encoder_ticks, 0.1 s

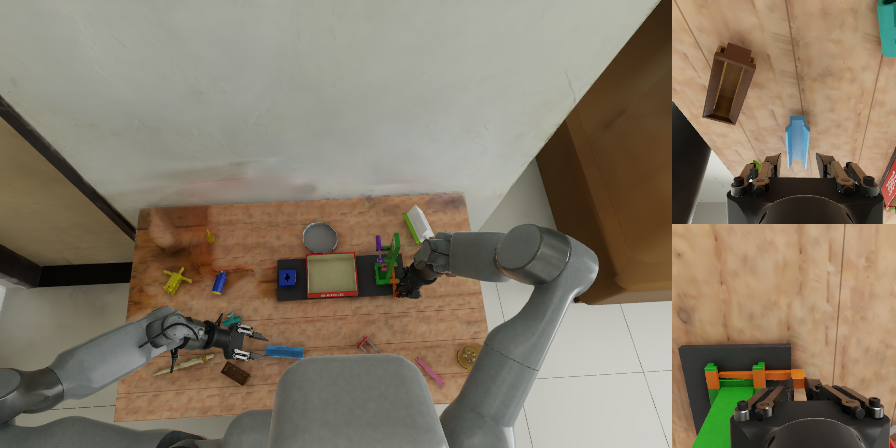R joints 57 62 -143 97 -111 -3 25, 420 -219 35, -2 27 -96, -100 -3 1, 15. L joints 139 15 -65 -112 145 9 -37, 270 166 73, -7 -68 -73, 100 -10 0, 42. Camera 48 -18 1272, 44 -2 -90, -4 -100 0
2694,2748,424,3146,789,2015,2335,15,3635,2220,1310,777,3696,2150,1623,42

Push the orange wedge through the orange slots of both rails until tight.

2690,2750,427,3137,792,2015,2339,0,3635,2220,1310,777,3696,2150,1623,41
